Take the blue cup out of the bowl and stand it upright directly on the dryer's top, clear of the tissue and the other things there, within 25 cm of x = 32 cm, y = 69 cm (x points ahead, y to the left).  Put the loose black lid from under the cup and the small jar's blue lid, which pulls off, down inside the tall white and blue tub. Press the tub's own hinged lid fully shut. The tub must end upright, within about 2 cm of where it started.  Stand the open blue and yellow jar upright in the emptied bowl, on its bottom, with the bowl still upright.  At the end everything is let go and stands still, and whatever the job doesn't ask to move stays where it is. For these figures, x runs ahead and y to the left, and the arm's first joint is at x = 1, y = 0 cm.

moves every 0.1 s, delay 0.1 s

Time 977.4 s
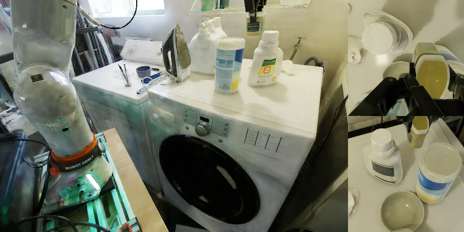C534 R573524434515599500430511429042e460475375

R497503544496500496490
R496509544496499496490
R500507531496500496490
R500512529497500497490
R499516527497500498490
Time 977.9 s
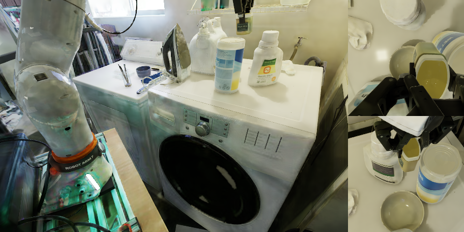C534 R568527450515599499434509426042e462481382

R497522530497499498490
R498516524497500498490
R498521523498499499490
R498525522498498499490
R498532522499497501490
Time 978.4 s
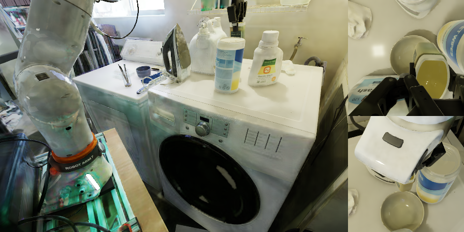C534 R565536458512599498436506423042e464485386

R500524518
R501528518500497500490
R501531518501496501490
R500534519502495501490
R502528517503496501490
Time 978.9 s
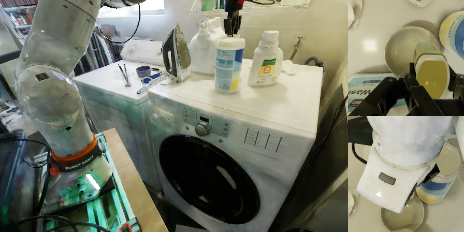C534 R562548462506600495439500421042e466489389

R503526514503496500490
R503522511504497500490
R502519510504497500490
R501517509503497500490
R501514508503498500490
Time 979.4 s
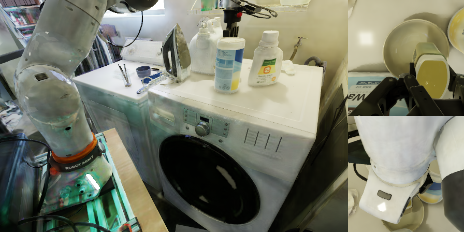C534 R561558465501600497443498418042e468493390

R502512509503498499490
R502510509503498499490
R502510508503498498490
R502510508503499498490
R502510508502499498490
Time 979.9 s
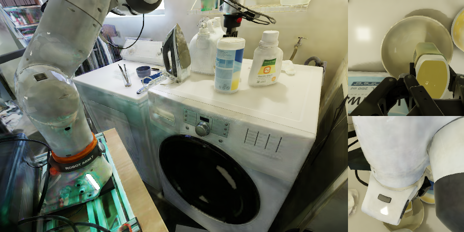C534 R561563465498600498445497417042e469494390

R502507507
R503504507502499498490
R503501507502500497490
R504500507502500497490
R504499507502500497490
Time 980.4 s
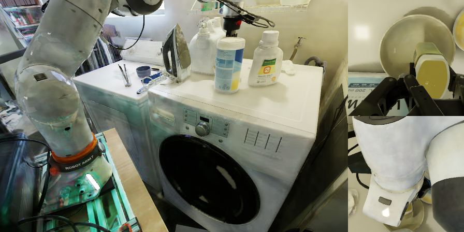C534 R560565466497600498446497416042e470495391

R504499507502500497490
R503500506502500497490
R501500503
hold
R497500499
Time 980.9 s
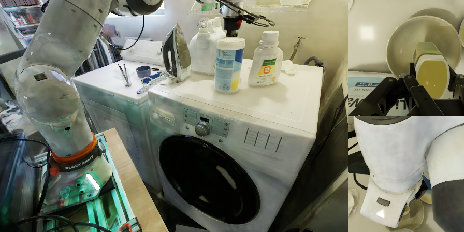C534 R562565468500600500446500416042e470495391

R497498498
R497497498
R497496498
R498497498
R499498498
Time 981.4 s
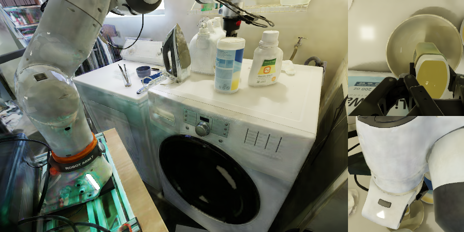C534 R561565468500600500446500416042e469494391

hold
R501501499
R502502499
R502501500
R502501500
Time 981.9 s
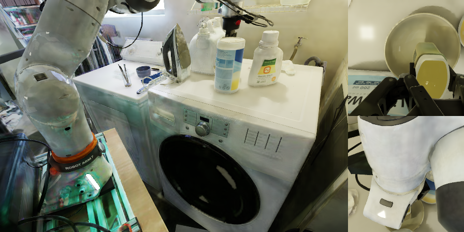C534 R561565467500600500446500416042e469493390

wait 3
R502510501
R503519501
R503527500
R502529500
R502527500
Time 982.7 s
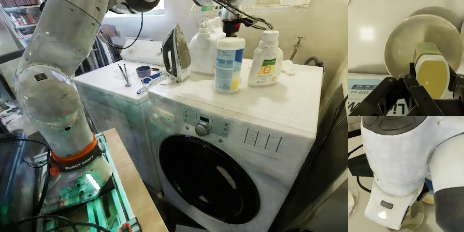C534 R561569467500600500445500416042e469493390

R502519501
R502514501
R502512501
R502512501
R501513501
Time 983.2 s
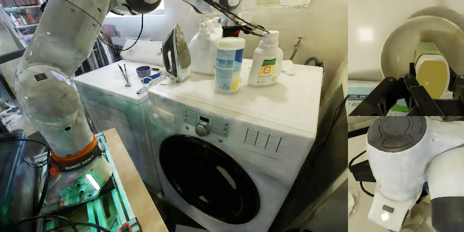C534 R561575467500600500445500416042e469494391

R501513502
R502514502
R502511502
R502509502
R502506502
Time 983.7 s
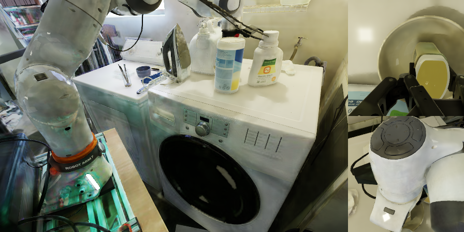C534 R561578467500600500445500416042e469494391

R502504502
R502503502
R502503502
R502503502
R502503502
R502502502
R502500502
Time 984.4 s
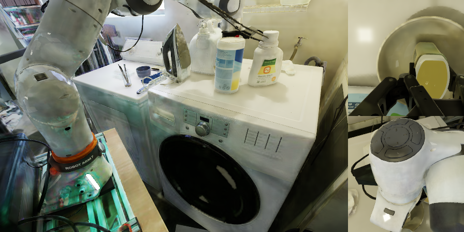C534 R561580467500600500445500416042e469495391

R502499502
R502498501
hold
hold
hold
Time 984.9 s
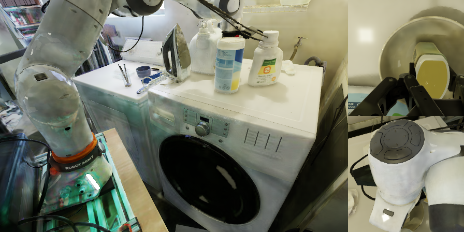C534 R561579468501600500446500416042e469495391

hold
hold
R499500499500500501515
R498500499500500501515
R498500500500500501515
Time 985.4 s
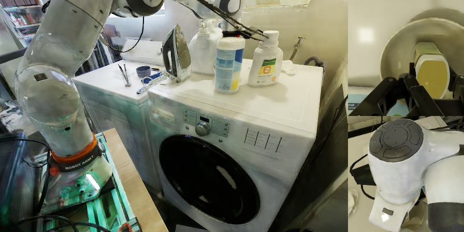C534 R562580468501600500445501416045e470496391

R498500499499500501509
R498500499
R498501499
R499501499
hold
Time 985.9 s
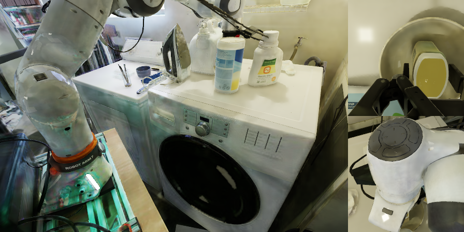C534 R562579467500600500445500416058e470496391

hold
hold
hold
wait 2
R500486500
R500472500
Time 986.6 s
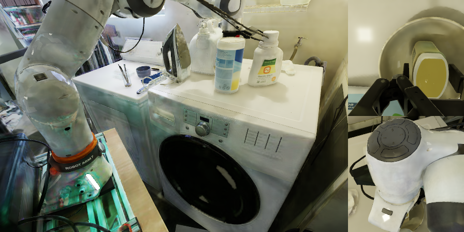C534 R561579467499600500446499416058e470496391

R500450500
R500434500
R499446499
R499465498
R499486498
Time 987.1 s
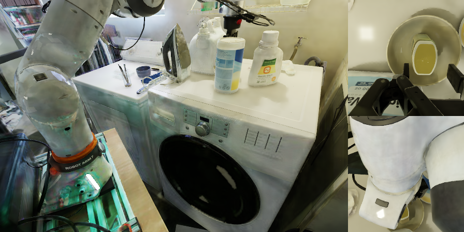C534 R562563468500600499446499416058e470496391

R499498498
R498501498
R499501499
hold
hold
hold
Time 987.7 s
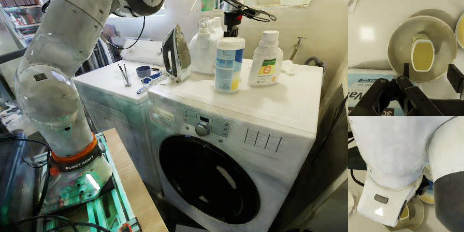C534 R562560467500600499446499416058e470495391

hold
hold
hold
hold
hold
hold
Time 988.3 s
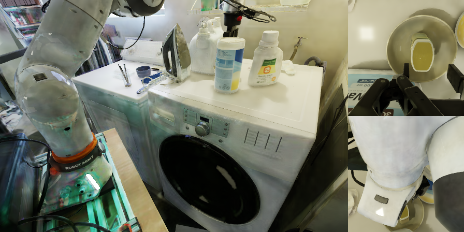C534 R562561467499600499445499416058e470495391

hold
hold
hold
hold
hold
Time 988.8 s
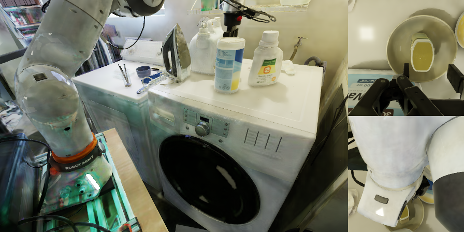C534 R562561467499600499445499416058e470495391

hold
hold
hold
hold
hold
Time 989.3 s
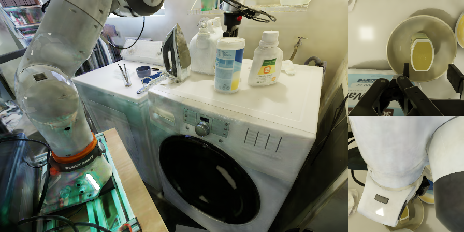C534 R561561467499600499445499416058e470495391

done
